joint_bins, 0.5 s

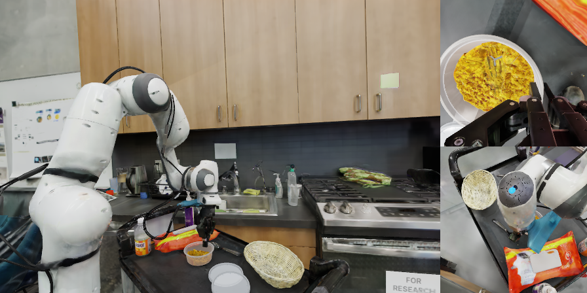R joints -2 17 6 -131 -5 139 86, 485 26 37, -17 -3 -98, 97 19 -18, 8. Camera -175 -549 467, 81 59 -3, 59 -81 -4

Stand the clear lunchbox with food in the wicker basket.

129 128 127 128 128 128 129 0
